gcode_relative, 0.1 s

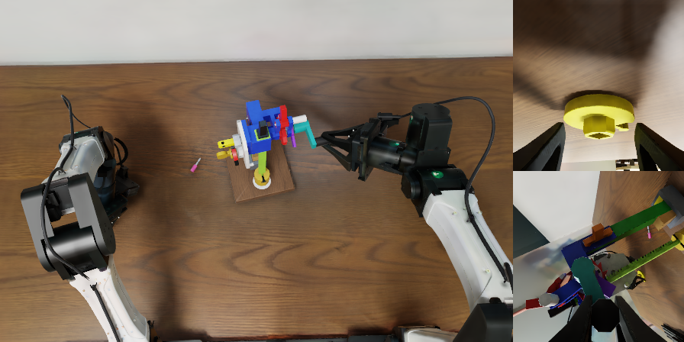R 388 -106 249, 46 82 -35, -47 -11 -88, 16. L 298 403 23, -41 29 -86, -57 -82 0, 50. Camera 50 42 932, 38 -1 -93, -3 -100 0

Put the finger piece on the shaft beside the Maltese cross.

T1 G91 G1 X0.0 Y0.0 Z0.0 A0.0 B0.0 C0.0 S0.0
T2 G91 G1 X0.0 Y0.0 Z0.0 A0.0 B0.0 C0.0 S46.5
